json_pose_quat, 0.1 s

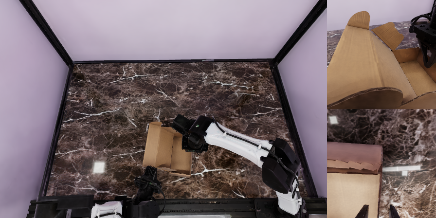R 247 -66 45, -2 -2 -100, -11 -99 2, 25. L 166 97 94, 93 -31 -21, -32 -95 -1, 3. Camera 40 58 908, 42 0 -91, -1 -100 -1
{"right": {"position": [0.247, -0.066, 0.045], "rotation": [0.009, 0.998, -0.056, -0.011], "gripper": 0.025}, "left": {"position": [0.166, 0.097, 0.094], "rotation": [0.097, 0.768, -0.127, 0.620], "gripper": 0.003}}

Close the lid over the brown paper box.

{"right": {"position": [0.222, -0.063, 0.055], "rotation": [0.004, 0.998, -0.069, -0.007], "gripper": 0.026}}
